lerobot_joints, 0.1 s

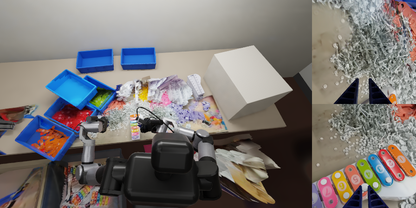R joints -60 -22 67 -84 -50 37 -92, 395 175 99, 26 73 -64, 96 -28 7, 10. L joints -4 42 19 -104 49 82 9, 387 421 107, 44 -3 -90, 89 -10 44, 16. Camera -49 38 1284, 48 0 -88, 4 -100 2
{"right_j1.pos": -60.1, "right_j2.pos": -22.0, "right_j3.pos": 66.7, "right_j4.pos": -84.1, "right_j5.pos": -50.2, "right_j6.pos": 36.6, "right_j7.pos": -92.1, "right_grip.pos": 9, "left_j1.pos": -4.1, "left_j2.pos": 41.8, "left_j3.pos": 18.8, "left_j4.pos": -103.7, "left_j5.pos": 48.7, "left_j6.pos": 81.5, "left_j7.pos": 9.0, "left_grip.pos": 15}

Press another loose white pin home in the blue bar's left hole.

{"right_j1.pos": -58.6, "right_j2.pos": -19.8, "right_j3.pos": 66.8, "right_j4.pos": -80.7, "right_j5.pos": -51.1, "right_j6.pos": 31.9, "right_j7.pos": -93.6, "right_grip.pos": 0, "left_j1.pos": -7.0, "left_j2.pos": 43.0, "left_j3.pos": 19.8, "left_j4.pos": -98.8, "left_j5.pos": 48.3, "left_j6.pos": 85.4, "left_j7.pos": 3.2, "left_grip.pos": 16}
